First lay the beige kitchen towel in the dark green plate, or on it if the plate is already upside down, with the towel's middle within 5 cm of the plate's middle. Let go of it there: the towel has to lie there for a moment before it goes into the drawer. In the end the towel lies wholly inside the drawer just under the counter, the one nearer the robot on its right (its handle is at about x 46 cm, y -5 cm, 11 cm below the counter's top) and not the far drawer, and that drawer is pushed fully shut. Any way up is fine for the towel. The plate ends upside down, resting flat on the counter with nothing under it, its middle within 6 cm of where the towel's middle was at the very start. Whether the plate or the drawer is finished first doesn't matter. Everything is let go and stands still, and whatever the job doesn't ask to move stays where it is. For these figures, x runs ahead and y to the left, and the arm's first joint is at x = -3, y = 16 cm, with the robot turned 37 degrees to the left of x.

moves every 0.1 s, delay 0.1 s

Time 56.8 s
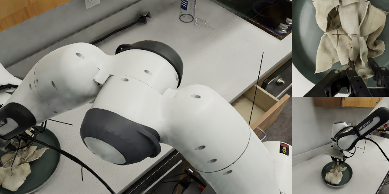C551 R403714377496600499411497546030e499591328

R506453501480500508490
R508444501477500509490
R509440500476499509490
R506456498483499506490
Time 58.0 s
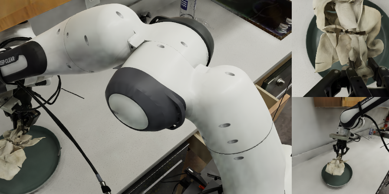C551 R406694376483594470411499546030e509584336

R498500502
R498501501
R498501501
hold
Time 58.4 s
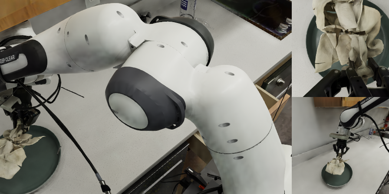C551 R406694377483594469411499546030e509584336

hold
hold
hold
hold
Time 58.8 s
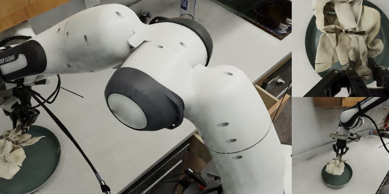C551 R405694377483594469411499546029e509585337

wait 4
R514500504501505499490
R528501508501509499490
R541501511501513498490
R551499514502515499490
R555497513503517499490
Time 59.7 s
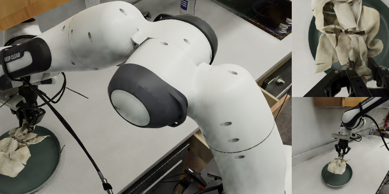C551 R411695379482593469415501552029e511583337

R544495508504513500490
R545495506504513499490
R546496506504514499490
R551497509504516499490
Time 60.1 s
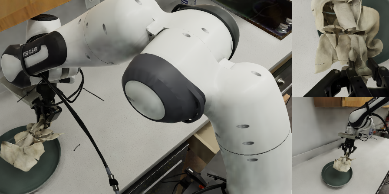C551 R423695383480594472422503563029e517577335

R543497507504513500490
R545497508504513500490
R547497508504514500490
R551497510504516500490
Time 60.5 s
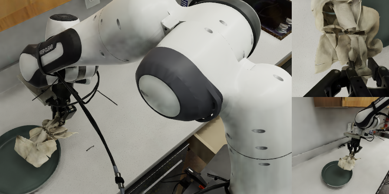C551 R434695386479595475430503572029e523572333

R542496507504513500490
R543496507504513500490
R545496508504514500490
R550496509504516499490
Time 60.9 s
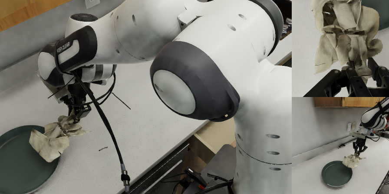C551 R446696389478595479440504580029e528568330

R541496507504513500490
R542495507504513500490
R544496508504514500490
R549496509504516500490
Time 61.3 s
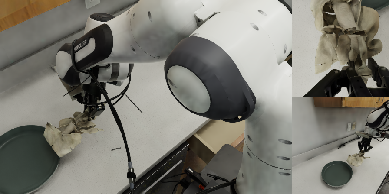C551 R456696392477596482449504586029e533566328

R541496507504513500490
R542495507504513500490
R543495507504514499490
R548496509504515499490
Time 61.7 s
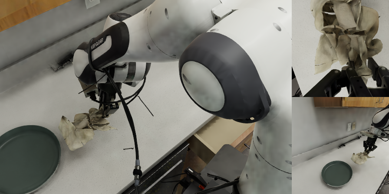C551 R469696395476596486462504593029e538563326

R540496507504512499490
R542495507504512498490
R544494508504513496490
R548494510503513494490
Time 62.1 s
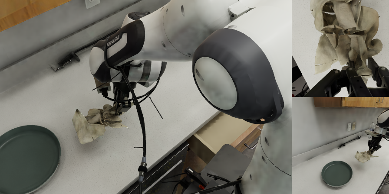C551 R479696398476597489475505597029e543561324

R552493511503514492490
R553491511502515490490
R548491507501514491490
R548490505499514490490
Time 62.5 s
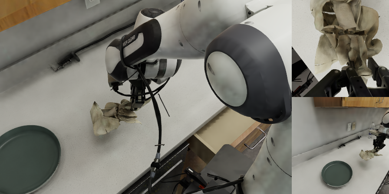C551 R493695402483598493490506599029e547560323

R549489505498514489490
R545490505498512489490
R546489507498513488490
R546489509498514488490
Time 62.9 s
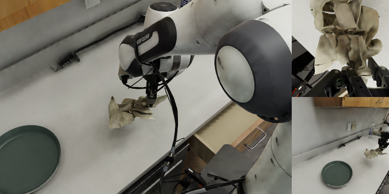C551 R506694404492599491505510599029e550559322

R542489509499512489490
R543489510498512488490
R545489510498513487490
R542490510498512488490
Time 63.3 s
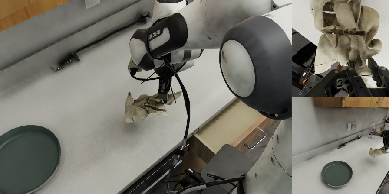C551 R519692406501599487521512597029e552559323

R544491511498512488490
R546493512498512487490
R545495512498511487490
R546496512498510487490
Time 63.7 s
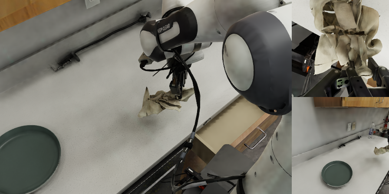C551 R531689408510598483535513593029e553559324

R548497512497510487490
R547497511497509487490
R548497512497509486490
R549497511497509486490
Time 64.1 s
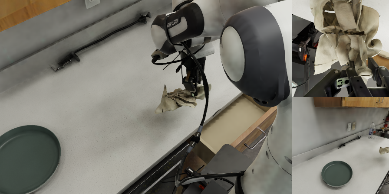C551 R543688410517596477545513588029e553560326

R549497511497508486490
R551498510496508486490
R552498510496507486490
R552499510496507486490
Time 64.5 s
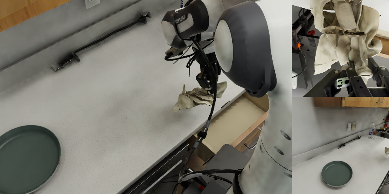C551 R559687411526592469557511581029e552562331

R538499509497504489490
R538499508497504489490
R541498508497504489490
R548498508496505487490
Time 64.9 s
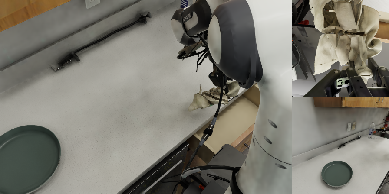C551 R571688412532587463564509577029e551564336

R540498508497503490490
R541498508497504489490
R543498508496504489490
R548497509496505487490
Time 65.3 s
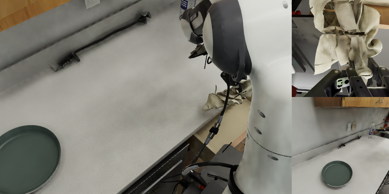C551 R583688412537583457569507572029e551567341

R539498509497503489490
R539506509496503489490
R539513508495503488490
R531512508496502489490
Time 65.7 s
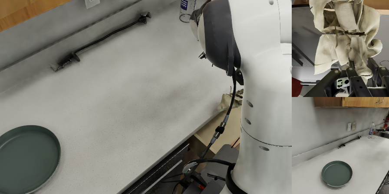C551 R594688413540577451574504567029e550571347

R522523508495500490490
R513531507495499491490
R508532507496498492490
R504538508497498494490
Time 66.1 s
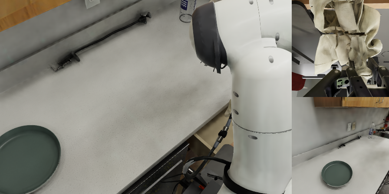C551 R600696413545571446576502565029e547577355

R501543510498498495490
R500541511499498497490
R496544515503499500490
R493546519506499503490
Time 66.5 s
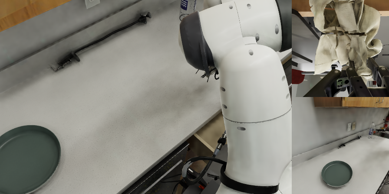C551 R600707413549566442576501566029e544586363

R493538519506499504490
R491539519508499506490
R489541521510499508490
R491533518509499507490
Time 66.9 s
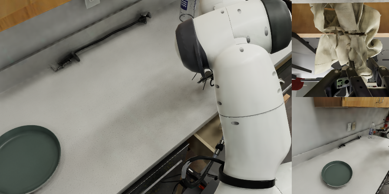C551 R597719416547569445575501566029e543592367

R493530515512499510490
R494529514515499513490
R494528511518499517490
R494525506519498519490
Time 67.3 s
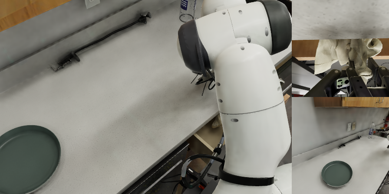C551 R596729421540579453576500565029e545594369

R493520502520498521490
R492516500521498521490
R490513500522498521490
R490511500522497521490
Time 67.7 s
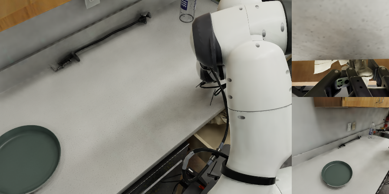C551 R595739424525592470577500564029e552591368

R489510499522497521490
R490509500522497520490
R492508500522497518490
R494506501520497516490
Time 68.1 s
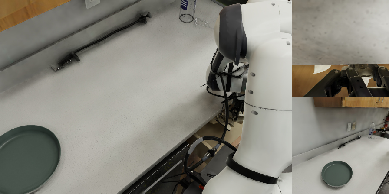C551 R593746425505599490577502564029e565589367

R496503500517497512490
R497501500514497509490
R497502501512497506490
R496504501510497505490
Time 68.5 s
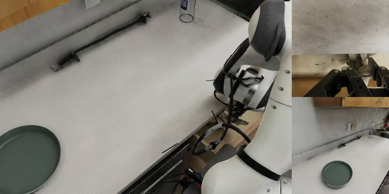C551 R591749426491599506577503564029e580589365

R496506501510498504490
R497507500509498504490
R499507499509498503490
R500504498506498501490
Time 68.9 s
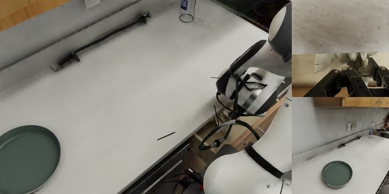C551 R590750427485598513576503564029e589591363

R501502497505498499490
R500499498503498498490
R499498498503497498490
R500497498503497498490
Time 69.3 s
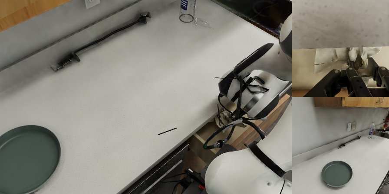C551 R590752427482597516576504564029e594594362

R501497497503498497490
R501498496502498498490
R501499496
R500498497
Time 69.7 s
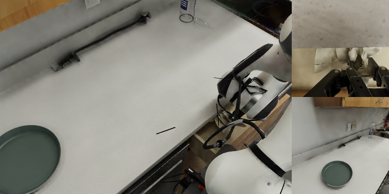C551 R590752427483597518575501566029e594594362

R501498499
R501497500
R500497500
R500498500
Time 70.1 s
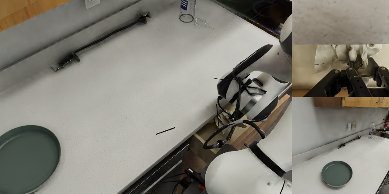C551 R590752427484597518575500566029e594593362

R500498500
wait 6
R500500500500500500523
R500500500500500500523
R500500500500500500523
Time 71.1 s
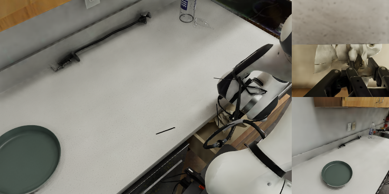C551 R590752427484597518575500566033e594593362

R500500500500500500515
R500500500500500500506
hold
hold
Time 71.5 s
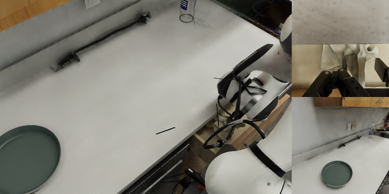C551 R590752427484597518575500566052e594593361

hold
hold
hold
hold
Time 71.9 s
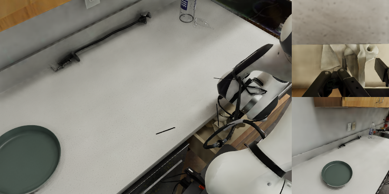C551 R590752427484597518575500566052e594593361

hold
R502490497501500501500
R505481494503500503500
R511466489504500504500
R516454484505500505500
R520448479503500503500
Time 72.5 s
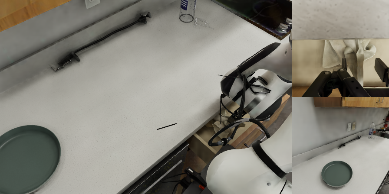C551 R591746426481596521575500566052e597589356

R520446475
R519446472498499499500
R518446472496499497500
R511461479496499497500
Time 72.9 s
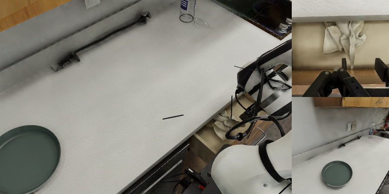C551 R598734421479595524576500565052e599580345

R504474487497499498500
R500488493
R499496496
hold
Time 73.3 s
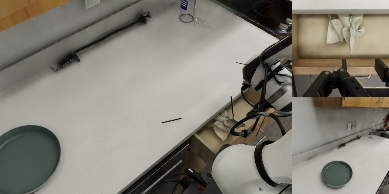C551 R601724415482596521574499567052e592571338

hold
R500499502
R500499503
R500499503
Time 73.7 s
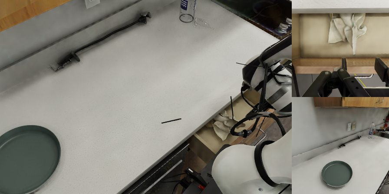C551 R600724415481596520575500567052e592571338

R500499504
R500499503
R501499503
R501500501
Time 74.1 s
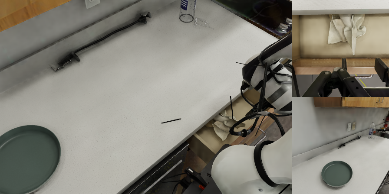C551 R600724415482596520575500566052e591571338

hold
hold
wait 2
R509504491500500499494
R518507482499500499494
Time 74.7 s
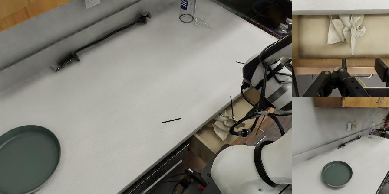C551 R600724415482596520575500566051e591571338

R528511473
R533513466498499498500
R535514463498498498500
R532520464498498498500
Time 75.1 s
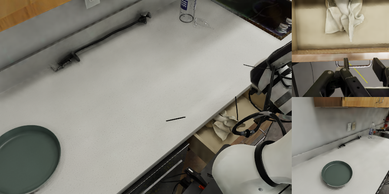C551 R608726409483597519577501564046e593571337

R529525467499497498500
R521524475499497498500
R515534482500496498500
R511542489500496497500
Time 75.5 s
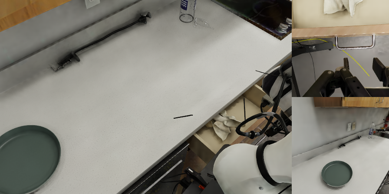C551 R615730400484597516577502564046e596572335

R508540494501496497500
R506546498501497497500
R505550502501497497500
R505547504501496497500
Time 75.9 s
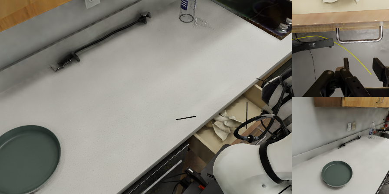C551 R617740395484598515577503564046e603579339

R503551506501496497500
R502554507501496497500
R502545507502496497500
R492537516503497499500
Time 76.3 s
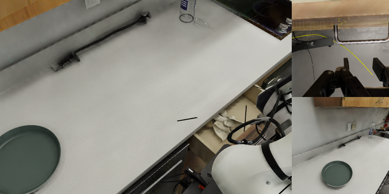C551 R617750395485598514577503564046e608587345

R483529525505497500500
R475519534506497501500
R469513540507497502500
R470509537507498502500
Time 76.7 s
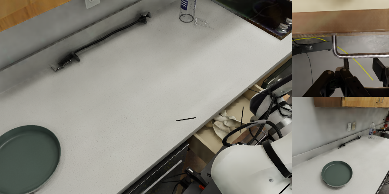C551 R614759400483597515576503565046e611595350

R464507542508499503500
R461505546508500504500
R464505542508501504500
R463505543508501504500
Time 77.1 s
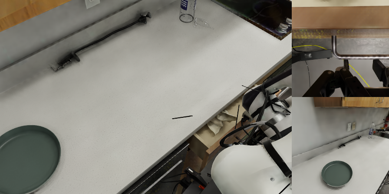C551 R606760409480596519574502567046e611598352

R464505542508502504500
R467505539507502504500
R470505536506502503500
R473505533505502502500
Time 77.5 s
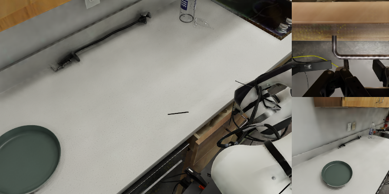C551 R598760418476594523574502567046e612602354

R477504529504502501500
R481504525504502501500
R483503522504502500500
R485503520504502500500
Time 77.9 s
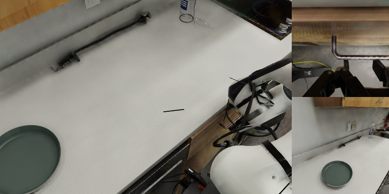C551 R593760424474594524574503567046e610604357

R487503518503502500500
R487503518503502500500
R487503518503502500500
R487503518503502500500
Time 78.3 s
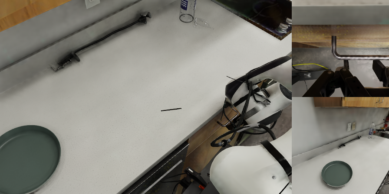C551 R591760427474593525574502567046e609605358

R489503515503502500500
R491503513503502499500
R493503511503502499500
R494503510503502499500
